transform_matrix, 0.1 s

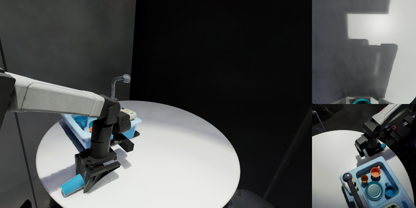R 398 -31 13, -12 3 -99, -25 -97 0, 60. Camera 193 -361 431, 82 44 -36, 52 -85 13
matrix: 0.959 -0.253 -0.125 0.398 -0.252 -0.967 0.030 -0.031 -0.128 0.003 -0.992 0.013; gripper: 0.060

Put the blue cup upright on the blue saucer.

matrix: 0.940 -0.255 -0.225 0.385 -0.248 -0.967 0.058 -0.029 -0.232 0.001 -0.973 0.020
